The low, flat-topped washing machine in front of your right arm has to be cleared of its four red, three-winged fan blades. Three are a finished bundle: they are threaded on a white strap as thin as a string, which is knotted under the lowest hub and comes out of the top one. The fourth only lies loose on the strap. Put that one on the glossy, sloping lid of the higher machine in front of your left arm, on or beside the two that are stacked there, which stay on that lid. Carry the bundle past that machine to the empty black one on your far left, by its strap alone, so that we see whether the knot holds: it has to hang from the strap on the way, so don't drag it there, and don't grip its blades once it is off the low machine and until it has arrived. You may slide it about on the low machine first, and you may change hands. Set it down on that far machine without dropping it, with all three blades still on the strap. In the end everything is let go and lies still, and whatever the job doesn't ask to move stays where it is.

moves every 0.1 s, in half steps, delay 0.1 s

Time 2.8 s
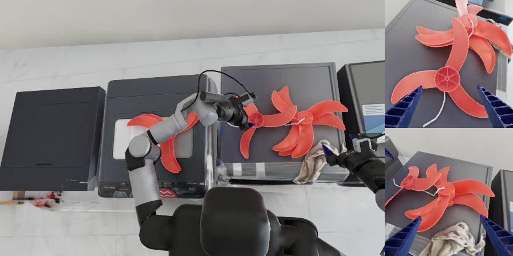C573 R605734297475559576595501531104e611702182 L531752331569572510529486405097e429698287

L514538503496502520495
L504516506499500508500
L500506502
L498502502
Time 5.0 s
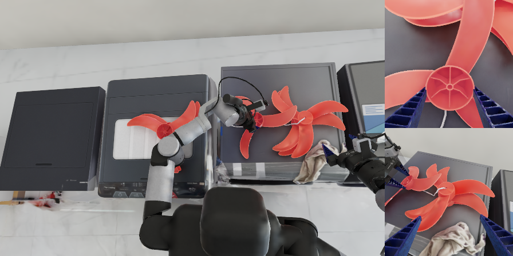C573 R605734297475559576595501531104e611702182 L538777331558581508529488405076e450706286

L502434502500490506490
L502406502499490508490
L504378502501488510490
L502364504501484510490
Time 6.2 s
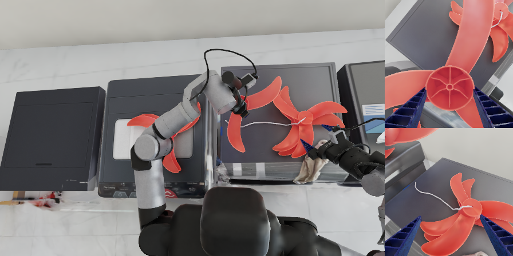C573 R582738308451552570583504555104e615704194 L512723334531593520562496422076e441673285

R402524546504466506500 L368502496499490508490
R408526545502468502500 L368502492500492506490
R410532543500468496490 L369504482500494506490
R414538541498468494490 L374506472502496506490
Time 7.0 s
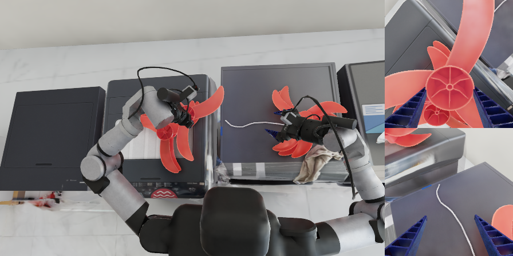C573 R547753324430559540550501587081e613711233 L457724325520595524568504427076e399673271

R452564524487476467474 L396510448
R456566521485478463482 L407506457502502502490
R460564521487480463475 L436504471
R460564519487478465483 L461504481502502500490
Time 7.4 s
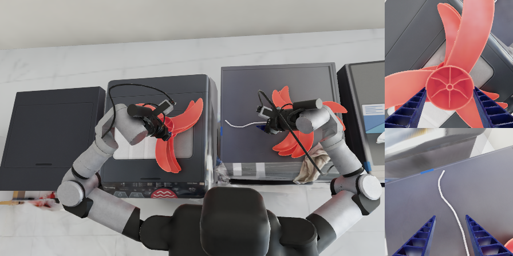C573 R537767329442578522534499594050e601712253 L436726316518595525567506426076e384671254

R473548514490484473484 L487500491
R481530511493490483492 L496498498
R496514506497496492500
R498506502
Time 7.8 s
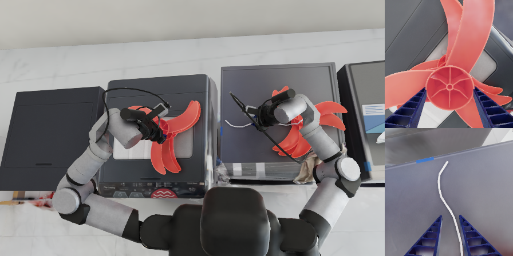C573 R532776331454588511524500597032e590712265 L433727314518595525566507425076e382671250

hold
hold
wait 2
R498516500500496500491 L500510500
R496532500500492500491 L500520502
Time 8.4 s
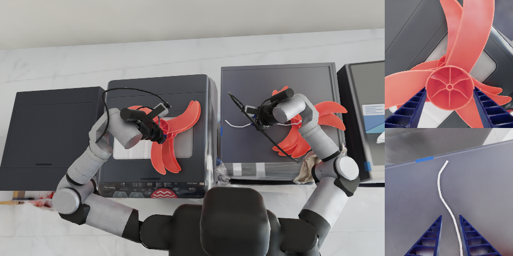C573 R532777332454588511524500597030e589713266 L433727314519595525566507425076e382671250

R494550500500492500495 L496534502
R496560500500492500500 L496540502
R500550498 L496536498
R506534498 L496528498
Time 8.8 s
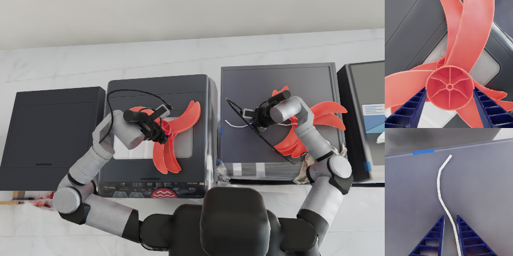C573 R531786332454588509517500598023e586716266 L433733315519595526566507425076e381672249

R510520499 L496520500
R512514499 L496514500
R512508501500500500487 L496508500500498502519
R512508501500502500487 L498504498500498502519
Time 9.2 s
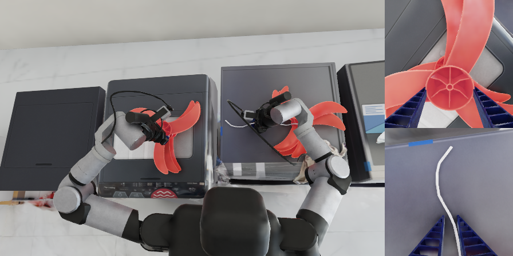C573 R532790332454588508517500599021e586718265 L433736315519595526566507425077e381672249

R510506499498502500482 L498502498500500500516
R510506499498502498488
R506502496
R502496496
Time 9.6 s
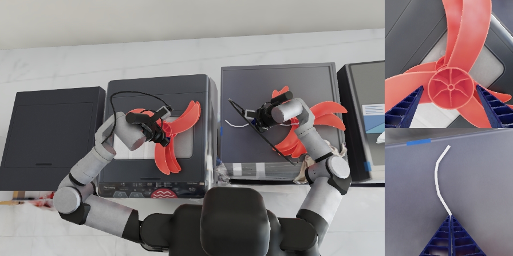C573 R533790332453588509518500598004e586718265 L433736315519595526566507425093e381672249

R502498496
hold
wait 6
R502486500502502502498 L500486500
R506472500502504502498 L500474500
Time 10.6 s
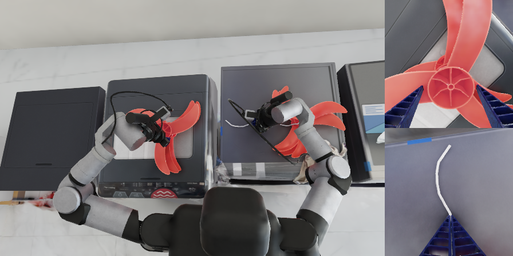C573 R533789332454588508518500598004e587717265 L433736314519595525566507425093e381672249

R512438501504510504498 L502440504
R516410499504514506498 L506418504
R526384502505518508498 L534416507505510484500
R528372502507520509498 L556428504506520472500
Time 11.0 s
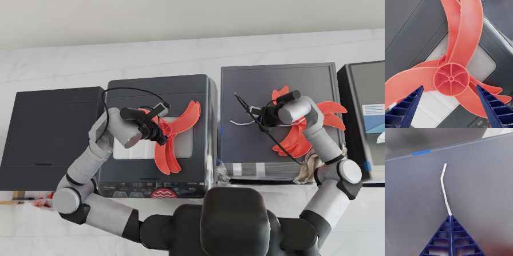C573 R537775331453587514527499596004e593713262 L434724314521595525565505424093e382671250

R536368503509522509498 L566454505509522465500
R540370499509524509498 L576474504511526459500
R552376500509528509498 L572490502509526461500
R558378501509528511498 L572494502507526460500e492526499
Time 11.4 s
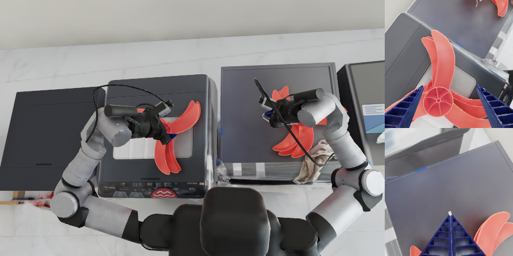C573 R546749332451583527544496589004e603703256 L449716314550583524550495413093e381671248

R568382499509530511498 L576494502507526458500e495534510
R574386500509534513498 L580494502507526458500
R580392500511536513498 L582492507509522463500
R584396501511536513498 L586494509509520465500
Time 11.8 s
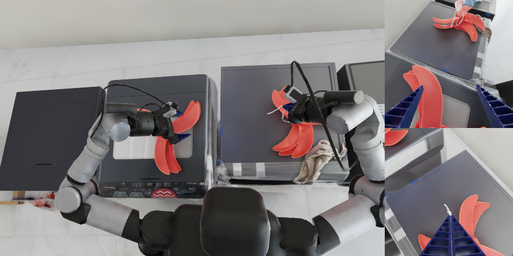C573 R560725332453577544565496576004e610693246 L466714315576564516529489405093e380677250

R586396499511536513498 L590494509509516469493
R590396501511538513498 L587494513506512474493
R586398501511536513498 L589492515508510479491e530562551
R582398501511534511498 L589496519507506483494e536560549
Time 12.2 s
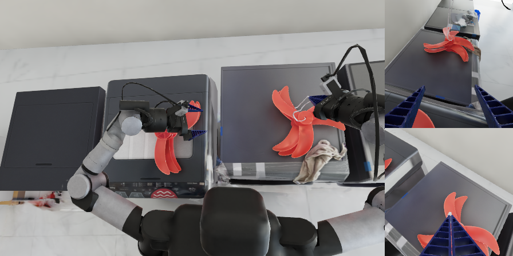C573 R579704332461569561583498556004e615684236 L484714317588545510516490402087e384687259

R556404500507524509498 L589494519507502485490
R534408499504514506498 L587494521507498487493
R514418501502506502498 L587496521505496490489
R504426502 L588500523504494494492
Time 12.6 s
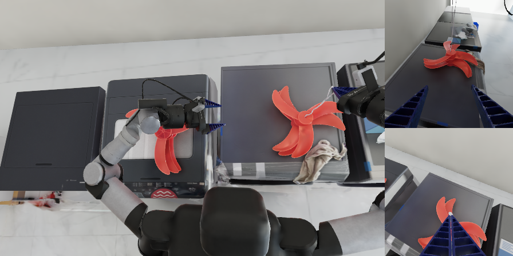C573 R589686331468565569591500542003e614677235 L502713322593535512516493402075e391695268

R496444502 L588498525506492496487
R496452502 L586500525506492498491
R494474504 L586498525506490500487
R492488505 L586500527504488500491
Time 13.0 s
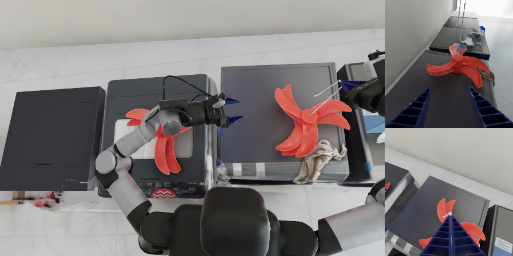C573 R589676331469565569591500542003e611673241 L520713327592533520522495403060e402695276

R487496507e503490490 L588498525506490500487e567494537
R481496509504500502498e503490488 L588500525506490500491e574498534
R477496510 L586498525504490498487
R467496511504500502498 L582498527506490498491
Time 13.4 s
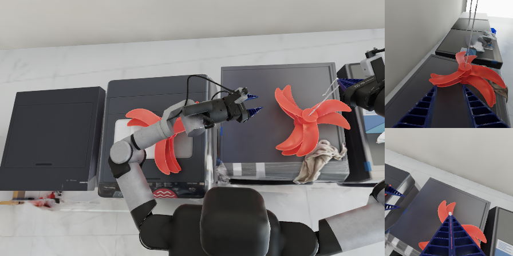C573 R587675333469565570591500541003e611672240 L538713333590532529531498405044e415693283

R459494517 L561500519504492500492
R456496519504502500498 L541500511
R452496518 L517500507
R450494518504500500498 L506500502
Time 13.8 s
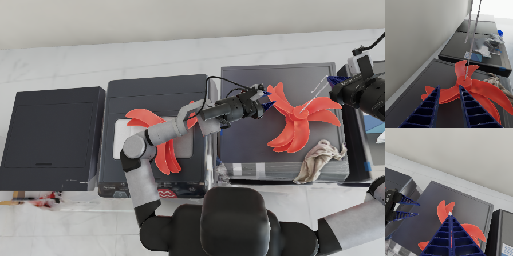C573 R579675336469563571592500539003e610672243 L549713336589531533535500406035e426692287

R450494520504500502498
R450494518506500502498
R452496518
R452496518504500500498
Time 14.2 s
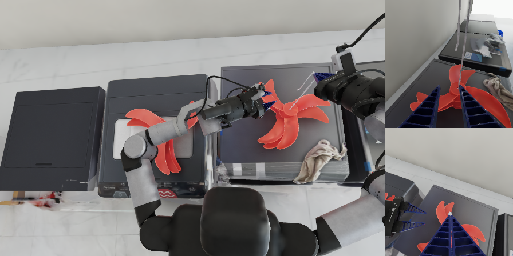C573 R570675340470561573592500538003e608673247 L549713337589531533535500406035e426692287

R457494517
R461492513504500502498
R469494512
R475496510
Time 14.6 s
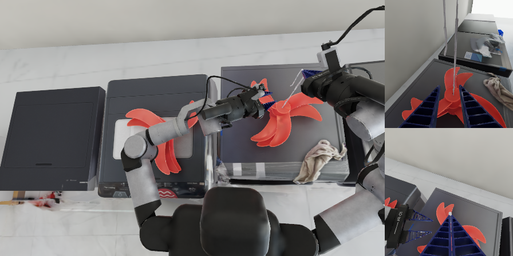C573 R563675343470560574593500537003e605673251 L549713337589531533535500406035e426692287

R483494507
R488494503504500500498
R492494501
R496496502
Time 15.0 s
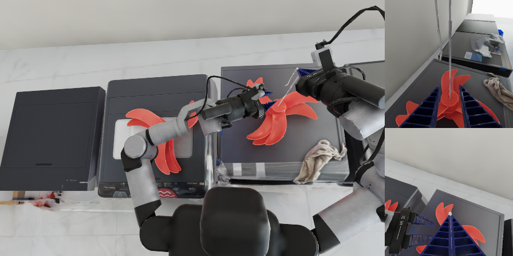C573 R560675344470560575593500537003e604673253 L549713337589531533535500406035e426692287

R500494502
R500494502
R498494502
R498494500
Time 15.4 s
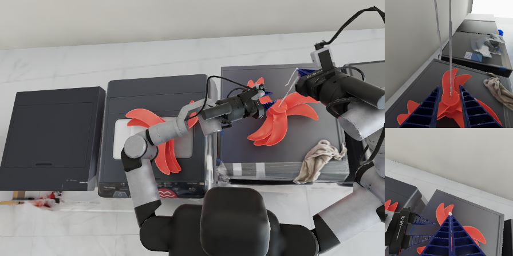C573 R560675344470559575593500537003e604673253 L549713337589531533535500406035e426692287

hold
hold
L508502503
L518506503
